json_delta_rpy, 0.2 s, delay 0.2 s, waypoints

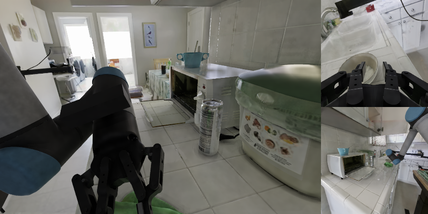R 419 -341 112, -15 -90 -41, -92 28 -28, 33. Camera 411 -460 305, 40 84 -37, 90 -44 -4

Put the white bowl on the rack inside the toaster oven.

{"arm": {"position": {"x": -1.8, "y": -11.4, "z": -4.8}, "rotation": {"roll": -0.4, "pitch": -0.1, "yaw": -0.8}, "grip": 0.38}}
